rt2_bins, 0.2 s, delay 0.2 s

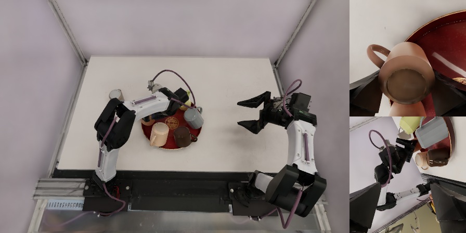R 252 -237 232, 55 71 -45, -47 -18 -87, 86. L 328 145 74, 45 57 -69, 49 -80 -34, 72. Camera -181 16 939, 50 1 -86, 2 -100 0

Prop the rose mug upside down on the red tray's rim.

0 128 128 128 128 128 128 0 128 128 128 128 128 128 119
